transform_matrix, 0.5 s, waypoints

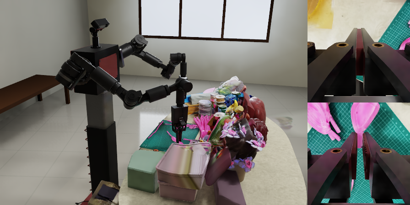R 525 -105 58, 0 0 -100, -71 -70 0, 6. L 428 343 109, 1 0 -100, 50 -87 1, 0. Camera 939 -1677 888, -32 88 -34, 94 34 0
right matrix: 0.701 -0.713 0.000 0.525 -0.713 -0.701 -0.002 -0.105 0.001 0.001 -1.000 0.058; gripper: 0.006
left matrix: 0.866 0.499 0.013 0.428 0.499 -0.866 -0.002 0.343 0.010 0.008 -1.000 0.109; gripper: 0.000

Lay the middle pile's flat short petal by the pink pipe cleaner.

right matrix: 0.824 -0.566 0.000 0.384 -0.566 -0.824 -0.014 -0.088 0.008 0.012 -1.000 0.037; gripper: 0.000
left matrix: 0.866 0.500 0.013 0.428 0.500 -0.866 -0.001 0.343 0.011 0.008 -1.000 0.109
